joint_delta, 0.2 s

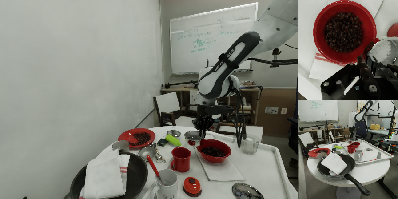R joints -15 36 -4 -108 13 145 10, 610 -193 127, 5 7 -100, 61 79 9, 8. Camera 456 480 497, 56 -79 -24, -83 -56 -7

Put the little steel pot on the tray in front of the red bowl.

R478416506364522552462492
